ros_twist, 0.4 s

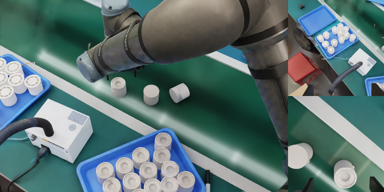R 645 -100 114, 0 0 -100, 19 98 0, 87. L 371 301 627, 47 3 -88, 1 -100 -3, 87. Camera -74 65 1057, 54 -18 -82, -32 -95 0

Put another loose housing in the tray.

right_twist: {linear: {x: 0.002, y: 0.001, z: 0.000}, angular: {x: 0.00, y: 0.01, z: 0.01}}
right_gripper: {position: 0.088}
left_twist: {linear: {x: 0.000, y: 0.000, z: 0.000}, angular: {x: 0.00, y: 0.00, z: 0.00}}
left_gripper: {position: 0.087}
